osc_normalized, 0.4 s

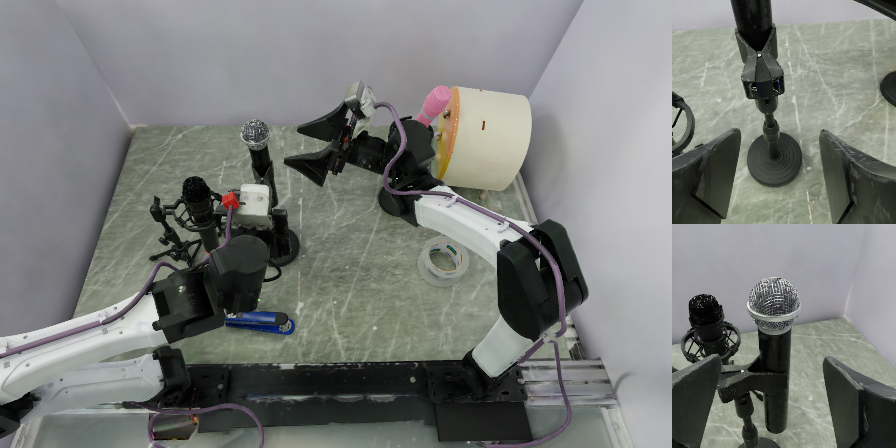R 358 53 342, 24 95 21, 97 -24 -2, 78. L 247 113 272, 99 -8 -15, -8 -100 0, 59. Camera -124 6 855, 52 -3 -85, -2 -100 2

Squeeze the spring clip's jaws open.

[0.004, -0.001, 0.001, 0.000, 0.000, 0.000, -0.83, -0.002, -0.001, 0.001, 0.000, 0.000, 0.000, -0.41]
